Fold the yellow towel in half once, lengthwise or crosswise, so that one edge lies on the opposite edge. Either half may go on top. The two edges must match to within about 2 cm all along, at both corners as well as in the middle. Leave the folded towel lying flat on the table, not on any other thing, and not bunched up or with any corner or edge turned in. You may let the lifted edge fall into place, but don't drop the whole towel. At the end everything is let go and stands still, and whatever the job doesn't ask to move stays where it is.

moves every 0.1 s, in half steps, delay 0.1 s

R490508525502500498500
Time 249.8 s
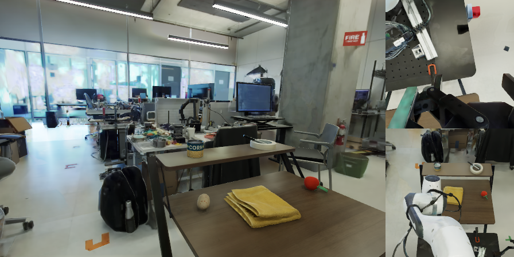C510 R568500285500594466405489469089e647390232

R481516550506498497500
R466536598511496491488
R450550638516496488488
R439564663516496486482
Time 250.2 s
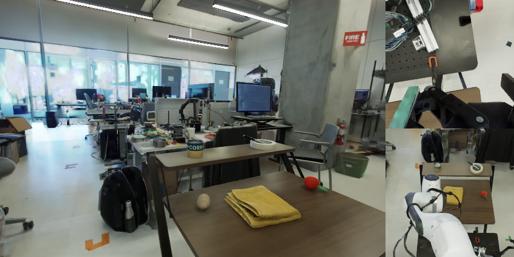C510 R566503292501596471406491468082e644390236

R430574672514496484492
R427584674514496484484
R424588671514496484493
R424592669514496484486
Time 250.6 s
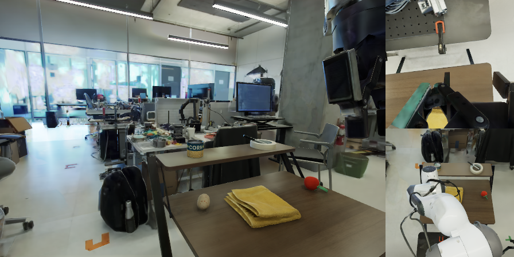C510 R559513315508598481406501465064e631392255

R424596667516496486492
R428600668516496486485
R432604668518498486492
R432608666518498484487
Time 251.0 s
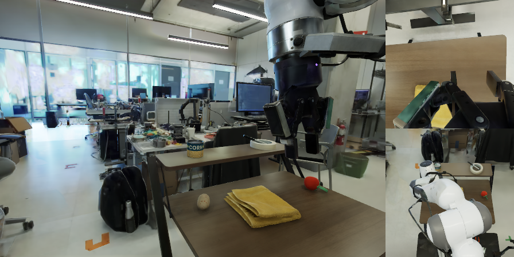C510 R550527338515598490408510462047e619401276

R431612664520498485493
R429616660520496485493
R429620660522496485500
R435616650520496485500
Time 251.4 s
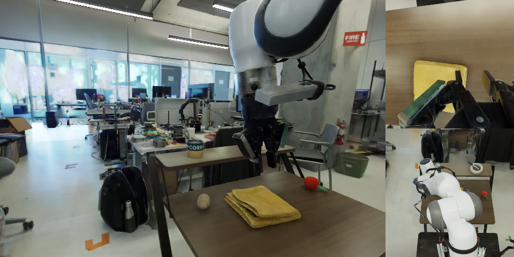C510 R541544362521598501410520461036e606420292

R440610641520496485500
R449590616518498486500
R460570595516498486500
R473538565512500489500
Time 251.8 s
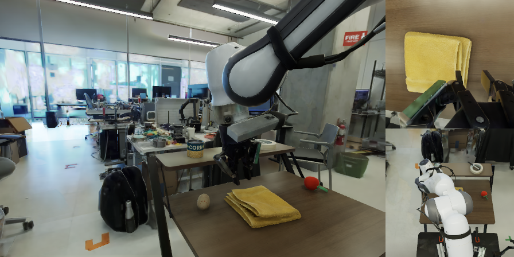C510 R535558377524597508411525461036e597436300

R484514542507500491500
R492500527505502493500
R499492520503502492500
R502492514503500492500
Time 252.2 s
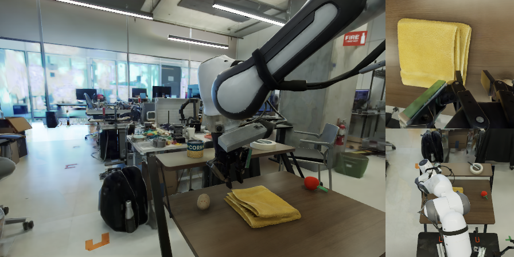C510 R532562382525596511412527462036e593445301

R503496510503500492500
R503500508503500494500
R501502504
R502502502
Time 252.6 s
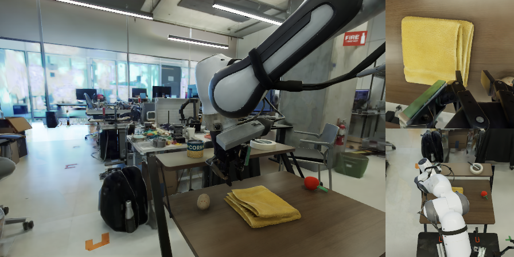C510 R532562383528595512413530462036e593446301

hold
hold
hold
hold
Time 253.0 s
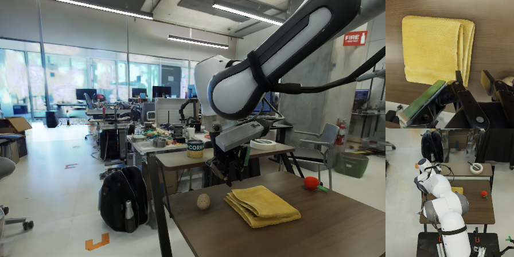C510 R532562384528595512413531462036e592447301

hold
R504516501
R510532501
R517564506
R521590509500498500500
R518600515
R514602516
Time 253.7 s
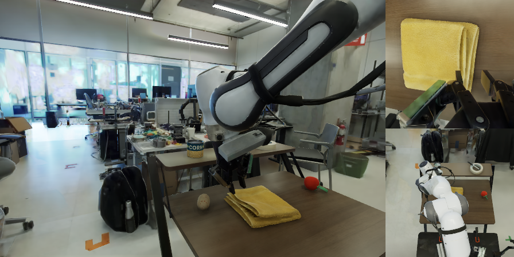C510 R536571383531594511413533462036e592451302

R506582517501498506500
R500564516501498506500
R498544518501498506500
R496532518501498506500
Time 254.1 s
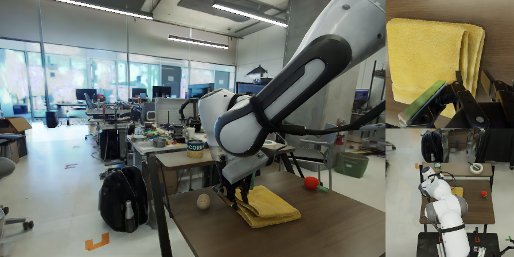C510 R538582384531594511414533462036e591458304

R494526515501498506500
R494526513501498506500
R495528509501498506500
R497530508501498506500
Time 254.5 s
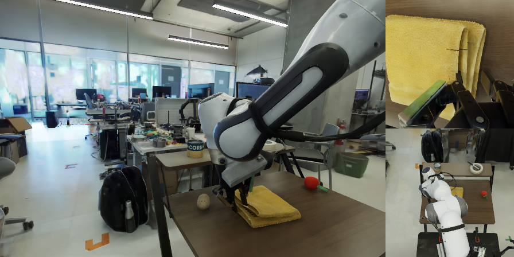C510 R538583385531594512414533462036e591460304

R497528506501498506464
R497526506499498506464
R497524504499500506467
R496524499499500506476
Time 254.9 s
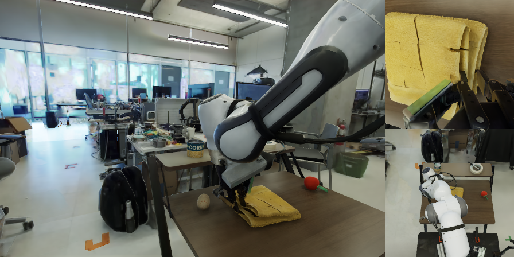C510 R538584386531594513414533462019e591461304

R498526498499500506486
R496522499499500506490
R496520499499500506490
R496518499499500506490
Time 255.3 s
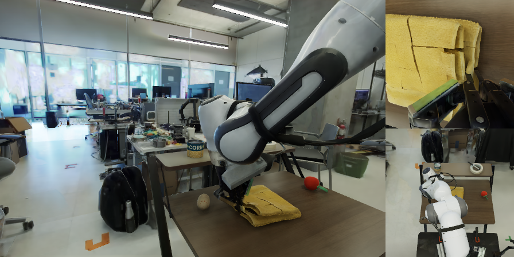C510 R538585386531594513414533462009e591461304

R496518499
R496518499
R496518497
R496518497
R496518497
R496518497
R496518497
R496518497
R496518497
R496518497
R496518497
R496518497
R496518497
R496518497
R498518498
R496518497
R496518497
R498512498494500515491
R500504498488500527491
R503504496480500540491
R508504489475498549491
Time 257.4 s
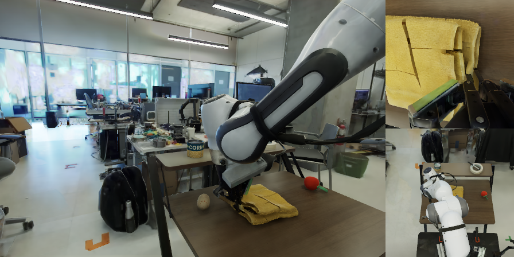C510 R537585388526596512412528462009e593461306

R508504483478498539491
R509506477484498526491
R508508471490496513491
R503510466493496507491
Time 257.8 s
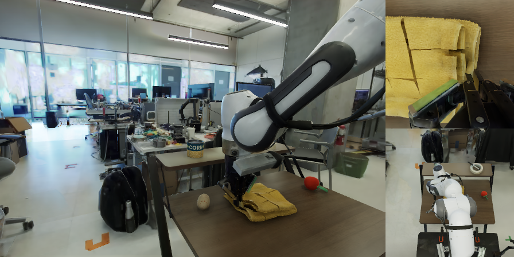C510 R538584390509599506408511461009e600458311

R503510466493496505491
R503510466493496505491
R503510466493496505491
R503510466493498505491
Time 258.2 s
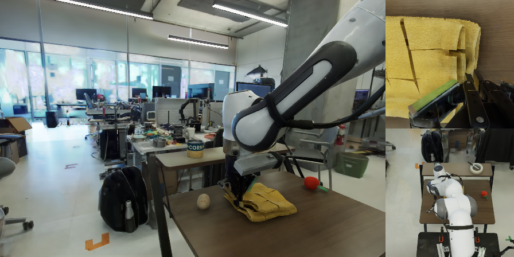C510 R538584390508600506408510461009e601457311

R503510466494498503491
R503510466494498503491
R503510466494498503491
R503510466494498503491
R503510466494498503491
R504500470494498501491
R505490477494498499491
R505484477494498497514
R507478477497498495507
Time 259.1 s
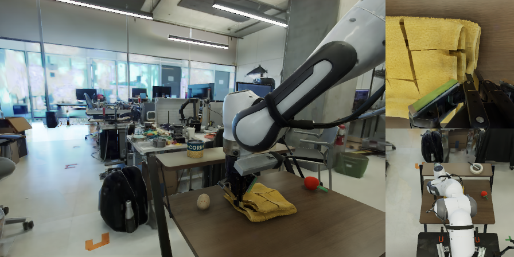C510 R538584390508600506408510461009e600457311

R506466475499498490516
R506456475502498482514
R505440478506498475516
R504424486508500471510
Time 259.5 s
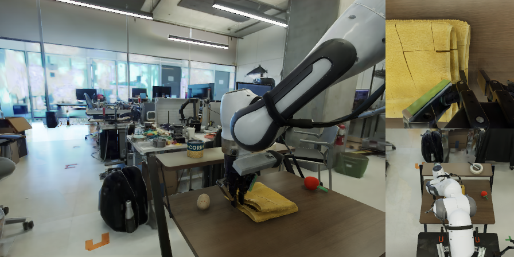C510 R537583389511599506409513460026e599456310

R499422494508500475508
R496426497507500481500
R500446500506500489500
R508462501503502492500
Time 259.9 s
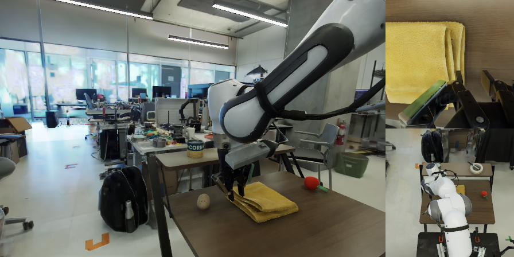C510 R535576388520597509411522460035e595454306

R512472500501502492500
R514476498501502494500
R510476497
R506476497
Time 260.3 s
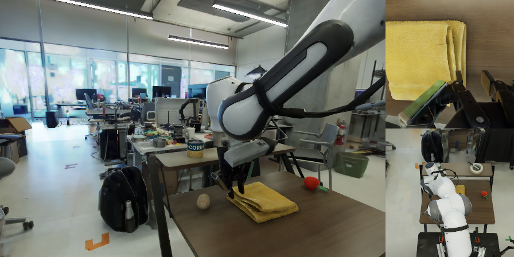C510 R536575388522597510411524461035e595453306

R507478495
R505482495
R505488495
R505496495
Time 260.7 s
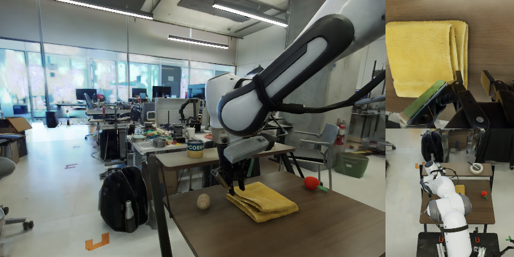C510 R536572388523597510411525461035e594452305

R505502495
R505504495
R503504496
hold
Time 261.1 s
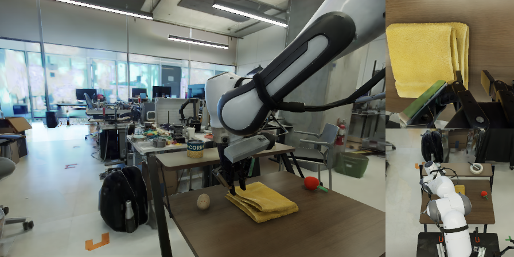C510 R537572388524597510412526461035e594451305

hold
R498500502
R497500504
R497500504
R497502504
R498502502
hold
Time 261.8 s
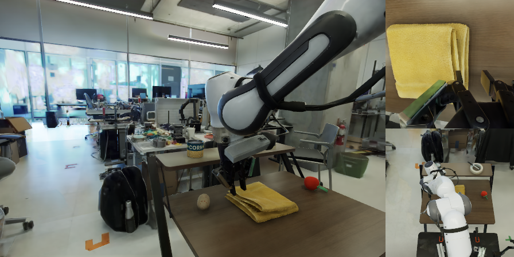C510 R537571388524597510412526461035e594451305

hold
hold
hold
R511522508500492498500
R524542515500486498500
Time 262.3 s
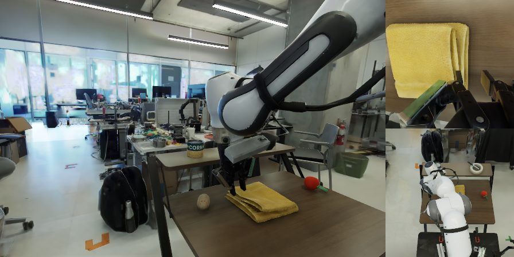C510 R537572388524597510412526461035e595451305

R526560518500482498500
R522572517500480498500
R514564514498484498500
R507552511498490500500
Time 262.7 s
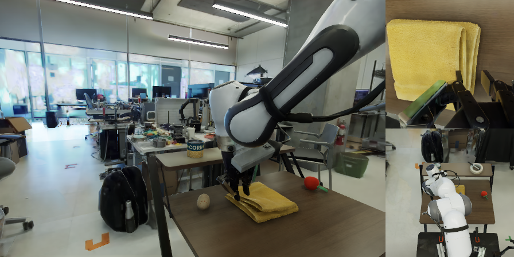C510 R541578389525596513415528456035e595453306

R499538510498494502500
R492530511
R492524513
R492524513
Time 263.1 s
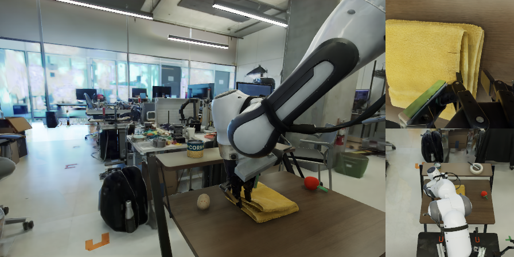C510 R542582389525596513416528454035e595455306

R492522513500494502464
R490520515500496500464
R492518513500496500468
R490518513498496500477
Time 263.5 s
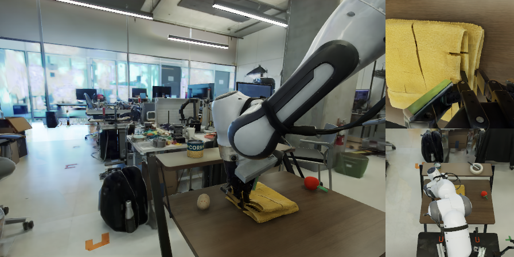C510 R542583389525596513416528454018e595456306

R490518511498496500487
R491518509
R491516509
R491508509
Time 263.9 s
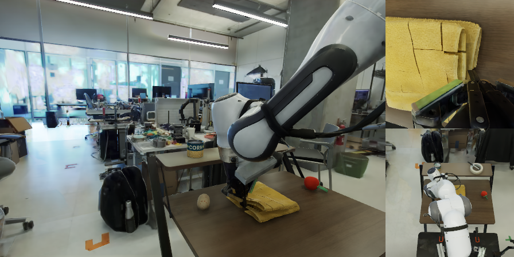C510 R542585390525596514417528453000e595458307

R493504505
R494504503
R496504499
R496504499
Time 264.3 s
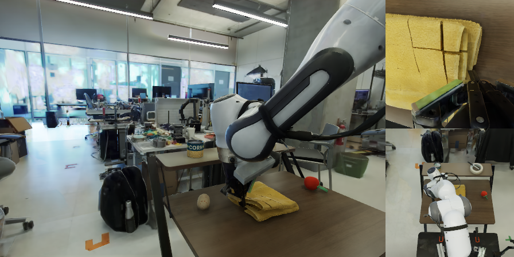C510 R542585391525596514417529452000e594459307

R496504497
R498502498
R499502496
R501502496
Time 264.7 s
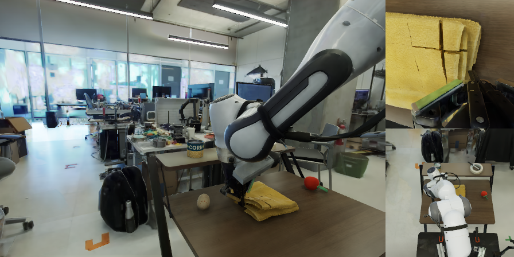C510 R541585391525596514417528452000e594460307

R501502496
R501502496
R501502496
R501502496
R501502496
R501502496
hold
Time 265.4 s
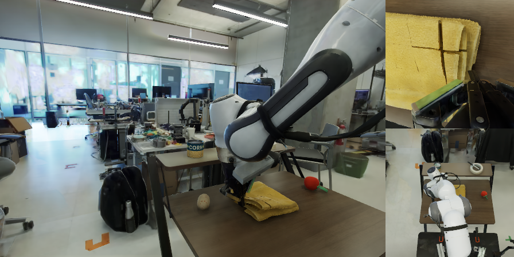C510 R541585391525596513417528452000e594460307

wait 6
R500490498500500500514
R500478498
R501462496502500498533
R502444500503500496524
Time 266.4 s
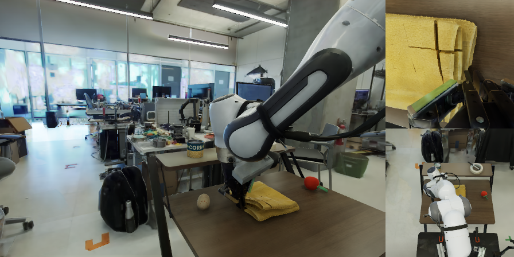C510 R540585390524596513416527452013e594460307

R502432500505500495521
R502422498505500493514
R506426499505500493506
R508436497505500493500
